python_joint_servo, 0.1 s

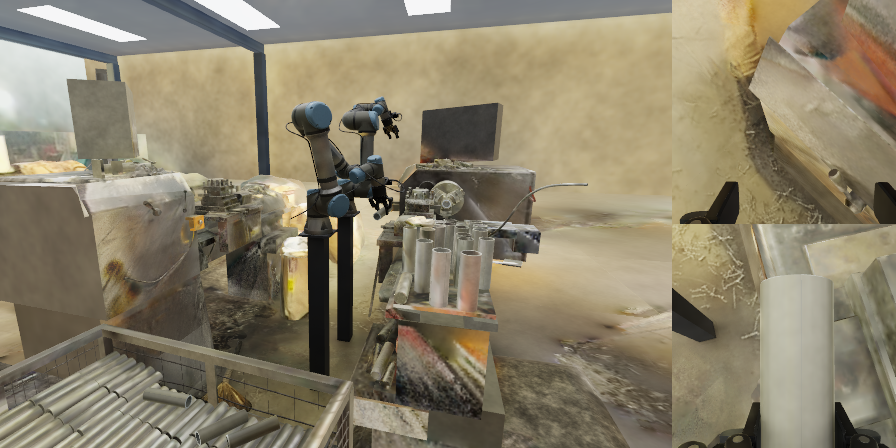R joints -39 -76 -148 -29 95 -23, 305 -68 1002, 13 31 -94, 96 -26 5, 45. L joints -1 -91 -75 -85 71 40, 235 838 1406, 36 31 -88, 70 -71 3, 87. Camera 615 -2063 1384, -27 94 -22, 96 28 0
right.servo_j([-0.672, -1.321, -2.586, -0.498, 1.666, -0.403])
right.gripper.move(0.045)
left.servo_j([-0.021, -1.584, -1.305, -1.484, 1.237, 0.699])
left.gripper.move(0.087)

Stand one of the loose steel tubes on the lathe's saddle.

right.servo_j([-0.525, -1.477, -2.584, -0.148, 1.542, -0.258])
right.gripper.move(0.004)
